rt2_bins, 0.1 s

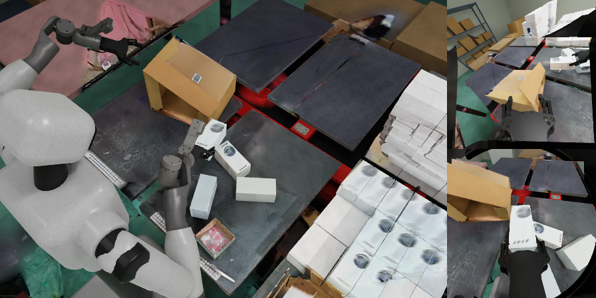R 466 -12 137, 80 24 -55, 28 -96 -1, 61. L 530 375 300, 64 -66 -40, -76 -60 -23, 72. Camera -46 -560 1176, 43 38 -82, 67 -75 0

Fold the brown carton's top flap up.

0 118 144 126 126 130 141 184 128 128 128 128 128 128 0
